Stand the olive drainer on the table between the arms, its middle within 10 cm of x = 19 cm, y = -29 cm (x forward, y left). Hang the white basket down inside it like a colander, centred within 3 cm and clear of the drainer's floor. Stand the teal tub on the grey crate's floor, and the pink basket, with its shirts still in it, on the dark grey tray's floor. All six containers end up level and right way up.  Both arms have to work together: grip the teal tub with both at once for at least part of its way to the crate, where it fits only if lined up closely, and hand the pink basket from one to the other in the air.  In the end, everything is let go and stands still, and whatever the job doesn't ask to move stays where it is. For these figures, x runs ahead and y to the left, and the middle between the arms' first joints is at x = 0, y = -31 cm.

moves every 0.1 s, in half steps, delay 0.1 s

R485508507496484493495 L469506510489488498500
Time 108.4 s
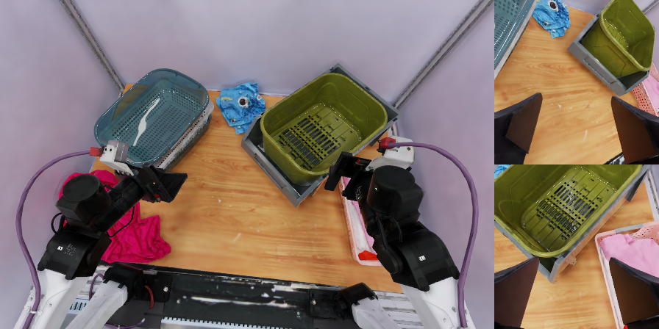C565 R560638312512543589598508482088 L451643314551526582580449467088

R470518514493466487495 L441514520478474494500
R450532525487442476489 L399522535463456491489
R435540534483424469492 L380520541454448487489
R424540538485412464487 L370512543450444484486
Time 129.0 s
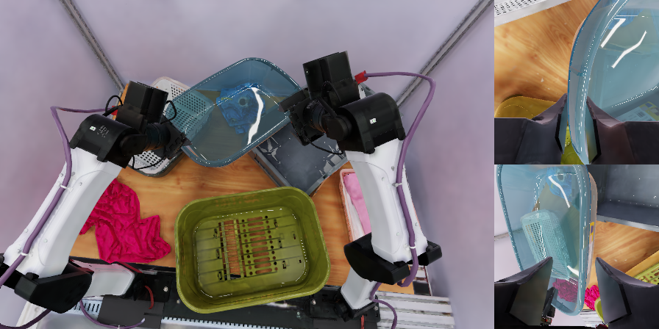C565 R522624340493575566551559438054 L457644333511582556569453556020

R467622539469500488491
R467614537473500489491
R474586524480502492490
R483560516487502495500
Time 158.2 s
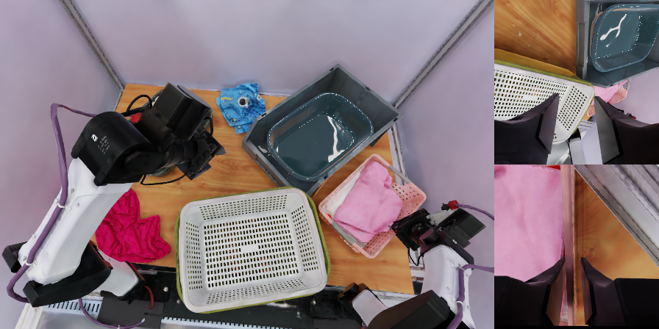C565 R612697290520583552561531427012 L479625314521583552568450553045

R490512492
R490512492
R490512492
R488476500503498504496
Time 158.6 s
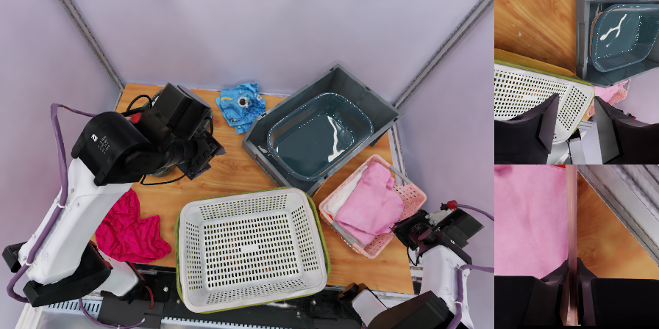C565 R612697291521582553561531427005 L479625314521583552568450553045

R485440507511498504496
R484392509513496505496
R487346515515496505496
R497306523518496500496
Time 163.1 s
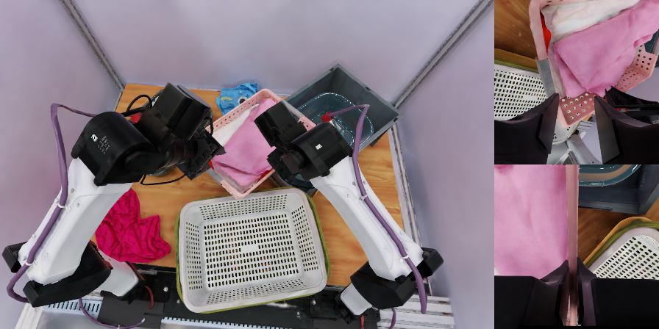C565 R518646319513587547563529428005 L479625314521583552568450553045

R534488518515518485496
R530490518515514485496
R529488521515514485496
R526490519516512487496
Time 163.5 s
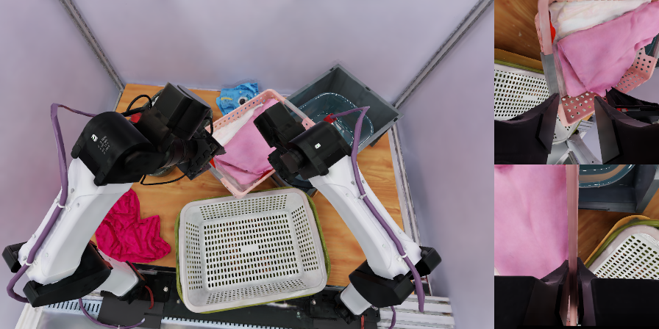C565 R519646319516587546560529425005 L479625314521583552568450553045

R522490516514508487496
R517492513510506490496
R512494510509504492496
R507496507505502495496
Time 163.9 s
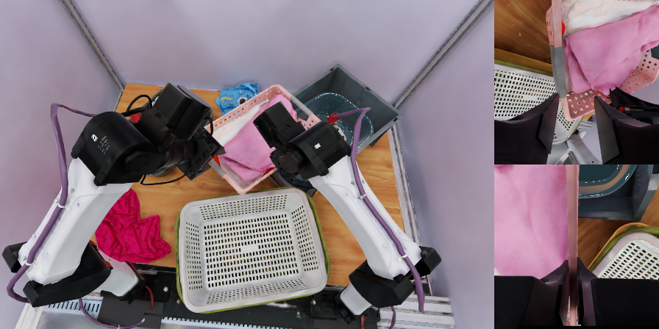C565 R522645320521584549558529424005 L479625314521583552568450553045

R505498503
hold
hold
hold
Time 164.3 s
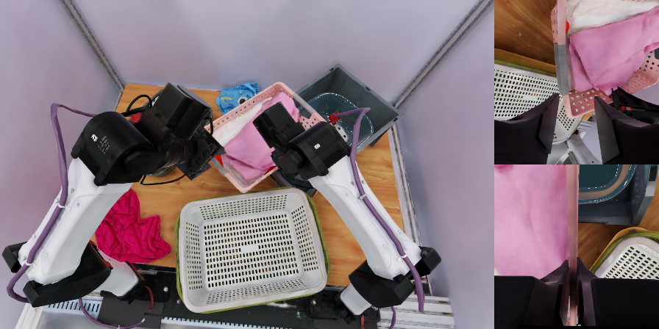C565 R523645321524583550558529424005 L479625314521583552568450553045

hold
hold
hold
hold
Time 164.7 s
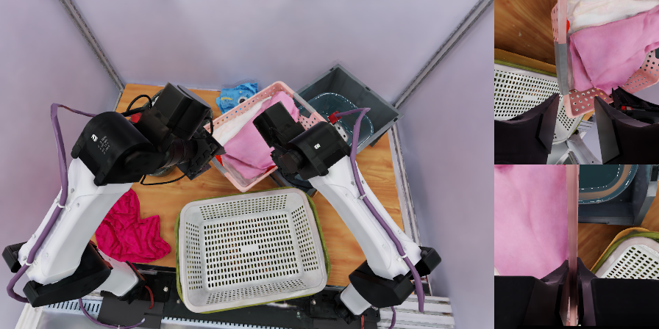C565 R523645321523583551558530424005 L479625314521583552568450553045

hold
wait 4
L493516504493504504500
L485532507487506509500
L494562509479506517500
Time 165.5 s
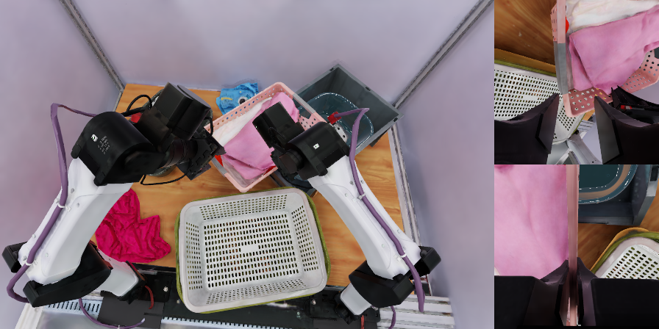C565 R523645321524583550558530424005 L479625315521583552569450553045

L505592513472506524500
L517610511471504526493
L518614509470504524493
L515596503479504519490
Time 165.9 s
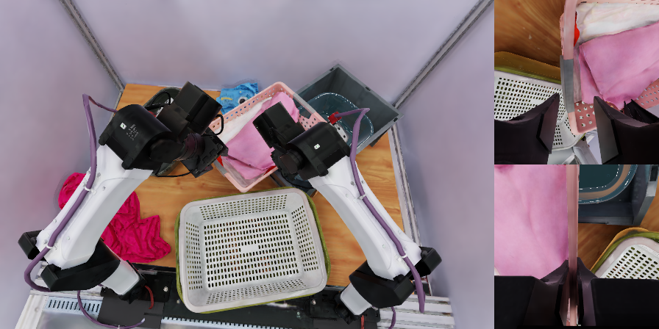C565 R523645321524583551558530424005 L479636317513589543573462556041

L515576505488502511495
L518558507493502504494
L518546507
L513528505
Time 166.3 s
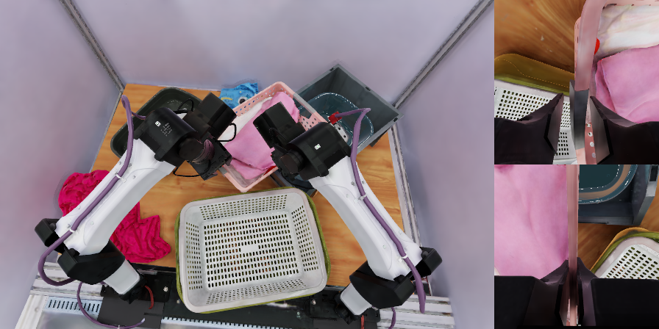C565 R523645321523583551558530424005 L480647318507593537576471558033

L511518502
L508510498
L505510497
L503510495496502501469
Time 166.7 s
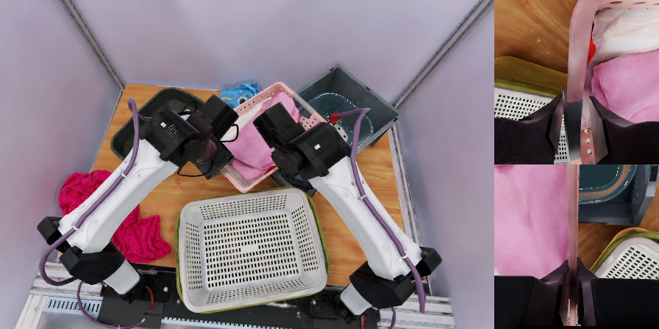C565 R523645321523583551558530424005 L481649319508592537576470558032

L503510493496502503469
L500510492496502503480
L505502497498500498493
L505504497498500498493
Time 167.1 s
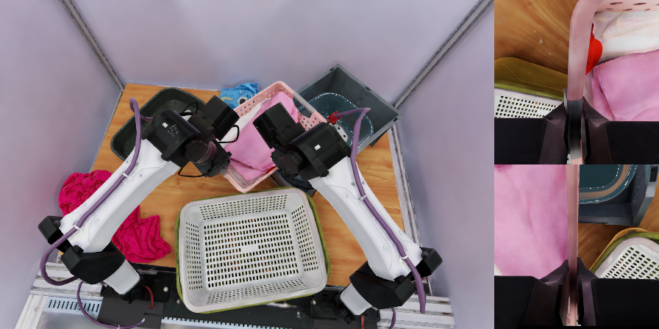C565 R523645321523583551559529425005 L481650319506593537576472558008

L505502497498500498493
R498512498496498499496 L505502497
R497522496491496496496 L504502497
R496532493484496493528 L504502497
R498540488480494492528 L504502497
R501518485487494495524 L504500499
R506496480491494498500 L503490505
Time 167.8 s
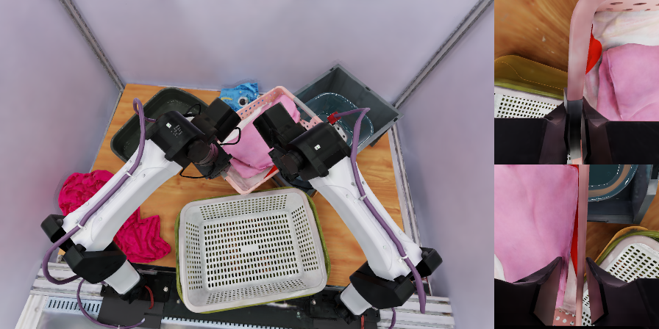C565 R522645321522584550559530425031 L481652318505594534577475558008

R513450473504496507500 L500482512507498494493
R518406466516496517500 L500482512507498494493
R526368466532500526500 L502482510507498494493
R531350471541504530500 L502482508507500494493
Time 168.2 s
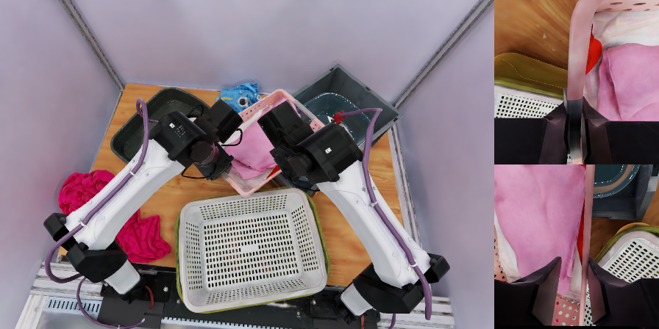C565 R522637319517582555557537427032 L482653317505594533577475559008

R523398483529504521500 L499484506507502496493
R513460495512504508500 L499484506507500496493
R504518507494502493500 L501484506507500496493
R497546515485502487500 L501484506507500496493
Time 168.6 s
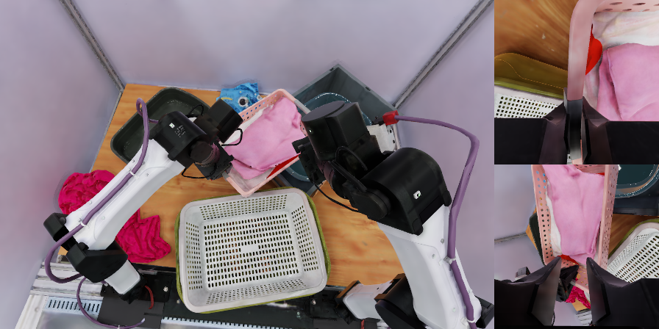C565 R526615314504570572547562437032 L482653318506594533577475558008

R499548515485502485500 L499484506505500497493
R499548515485500485500 L499486504505500497493
R500544510487500486500 L499488504
R505530503489500488500 L499492504
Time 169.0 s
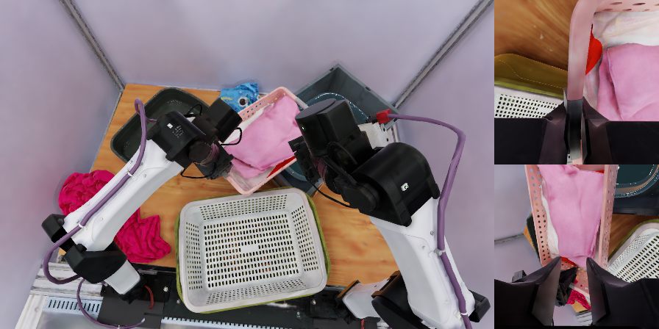C565 R525618316505572570548559435032 L482651318507594534577473558008

R509516494494500491500 L499496504
R509504494497500495500
R507498496
R506496499
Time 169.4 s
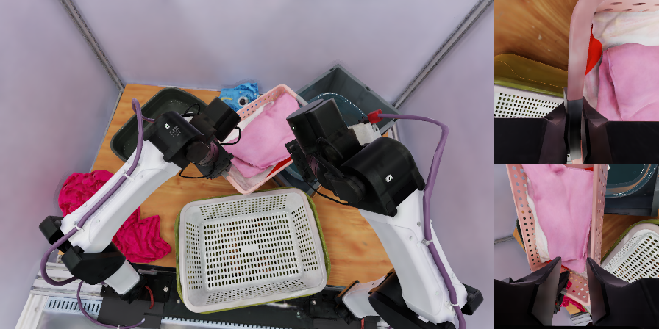C565 R525622316508575566550554433032 L482650318508593535577472557008

R502494500
R500492502
R500492502
R500494502
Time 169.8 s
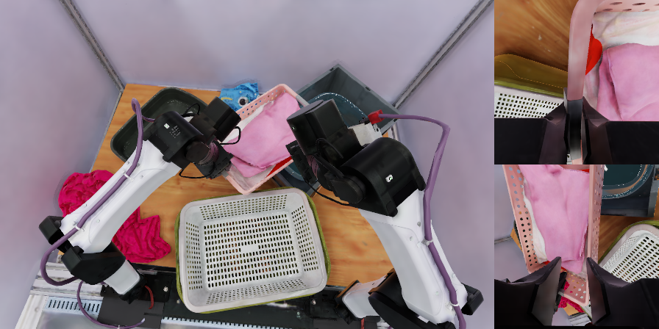C565 R525622315509575566551554433032 L482650318508593536577472557008

hold
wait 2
L474492513500496502493
L448482525502492502493
L409472543502486502493
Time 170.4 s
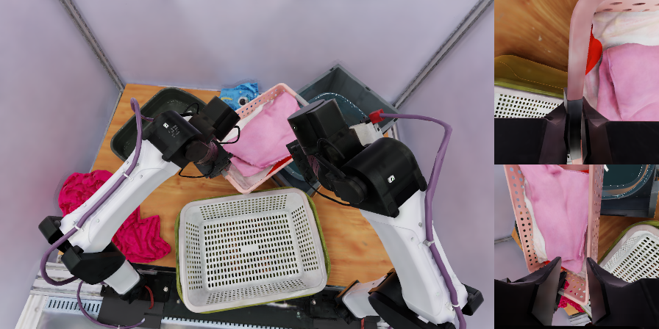C565 R525622315509574566551554433032 L481650319507593536576471558008

L379468549502482502493
L365470548500484502493
L363474540500488500493
L372492534498492498493
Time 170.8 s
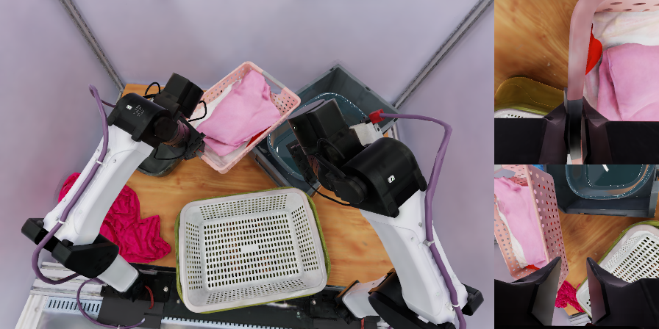C565 R525622315509574566551554433032 L462646331501591540568470567008

L380512533496496499493
L388536533493498497493
L393556538491498496493
L400576541491500496493
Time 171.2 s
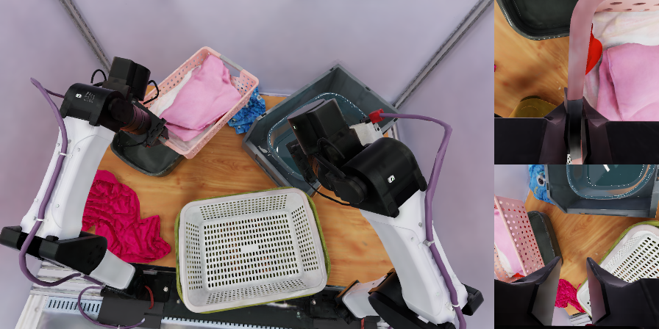C565 R525621316509574567551554433032 L438646339494591541562471573008

L405584544493500493493
L410596551493502493493
L413602554492502491493
L422616557492502491493
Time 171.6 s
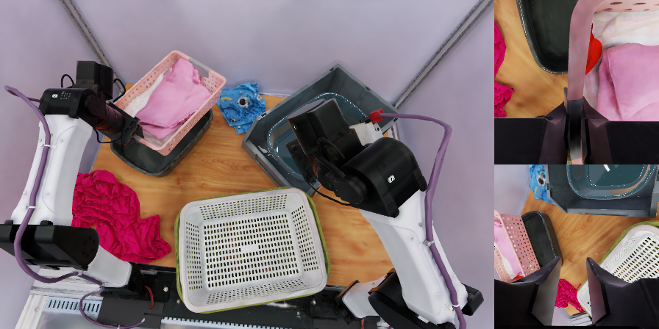C565 R525621316509574567551554433032 L418654345489591539557473578008

L431632553492502491493
L457646537492504489493
L479652529494506489493
L506654519495508487493
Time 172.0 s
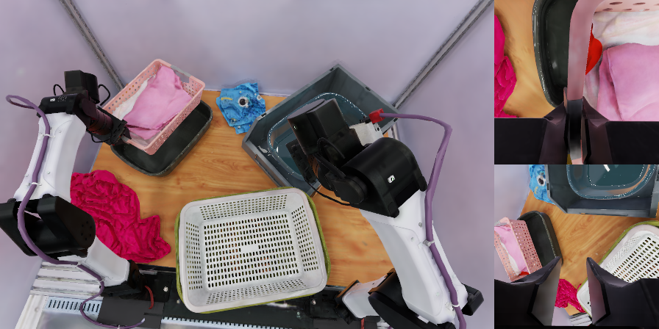C565 R525621316509574567551554433032 L403670352486592536553476581008

L519656514497510486493
L527636511499510486493
L526618507501508485493
L524586507502506487493
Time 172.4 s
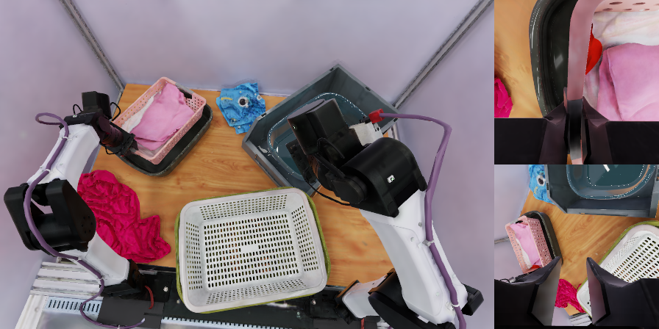C565 R525621316509574567551554433032 L402689353487593535554478581008

L524564505502506487493
L521560492494506489493
L517568474486506491493
L516576456476506493523
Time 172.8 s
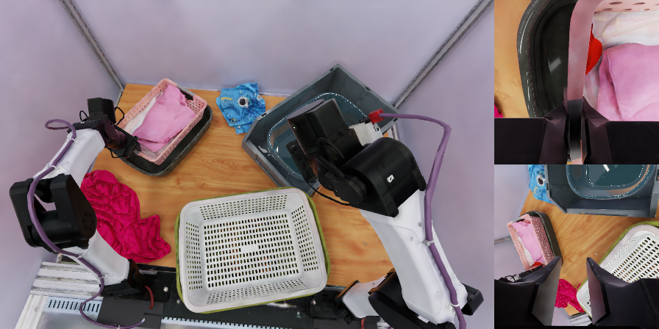C565 R525622316509574567551554433032 L401694355486591538555475580008

L513582444471506496523
L509554445473504495521
L508534439472504493500
L506504429470504494500
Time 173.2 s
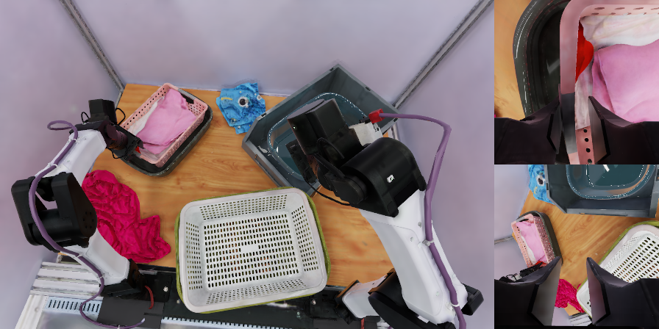C565 R525622316509574567551554433032 L401696356486591539556475579030

L501472424470504492500
L498416431478504492500
L498374439486504493500
L503374444490504492500
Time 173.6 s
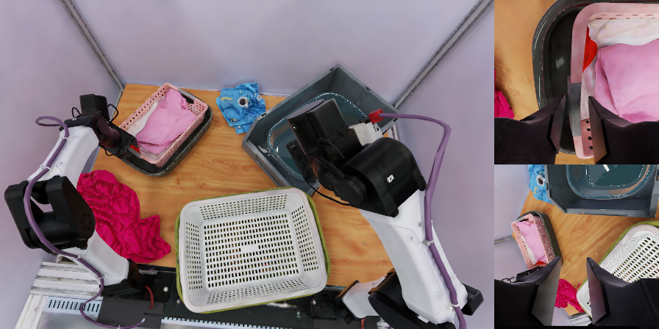C565 R525622316509574567551554433032 L398687354485591538555476580030

L511400443490504490500
L520468437479504488500
L526522436469506488500
L526550439467506486500
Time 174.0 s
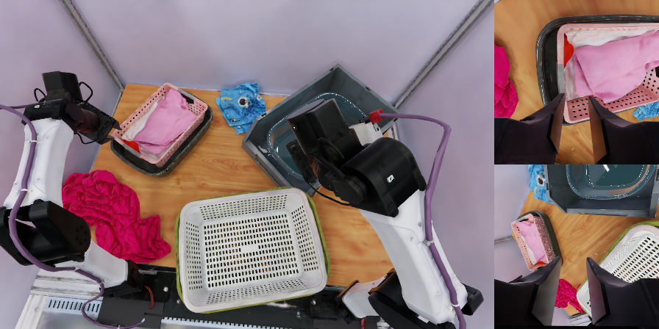C565 R525622316509574567551554433032 L395664355483586548555468577030

L526552446469506488500
L523548452471506490500
L521548455473506489500
L520546457474506491500
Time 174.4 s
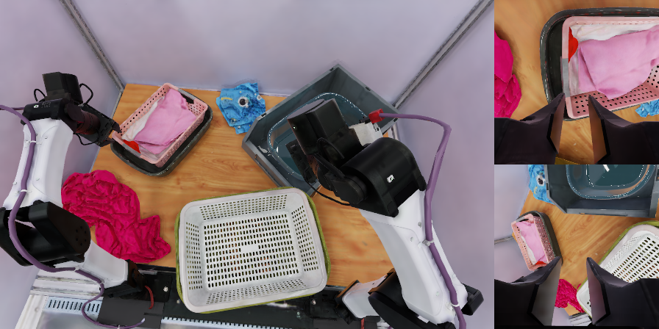C565 R525622316509574567551554433032 L396665352484588545554470578030

L517542464478504492500
L513536473480502494500
L509528482487502497500
L505518493493500497500
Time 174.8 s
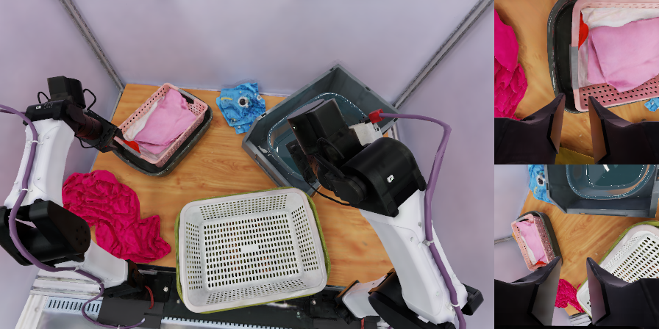C565 R525622316509574567551554433032 L398669348488592537555475580030

L502508500
L501498504
L499496506
L499496506
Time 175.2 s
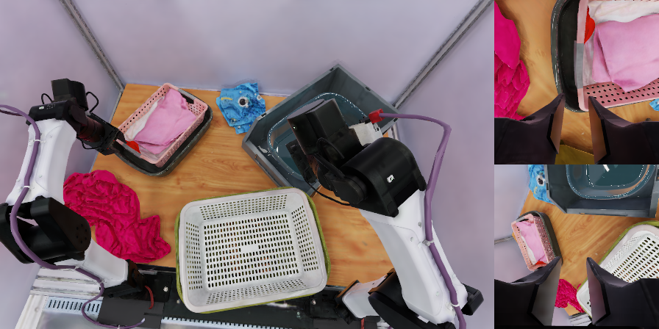C565 R525622316509574567551554433032 L399671347489593535555476580030

L499496506
L499496506
L499496506
L499496506
L499496506
L499496506
L499496506
L499496504
L499496504
L499496504
L499496504
L498496502
L500496502
hold
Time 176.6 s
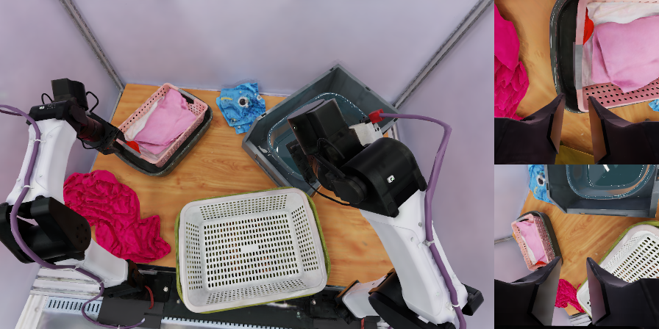C565 R525621316509574567551554433032 L399671347489593535555476580030

hold
hold
hold
hold
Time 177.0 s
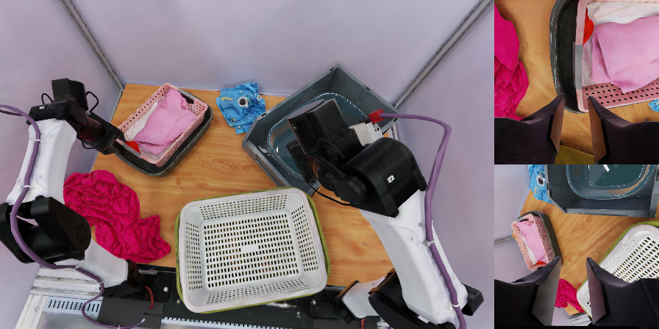C565 R525621316509574567551554433032 L399671347489593535555476580030

done
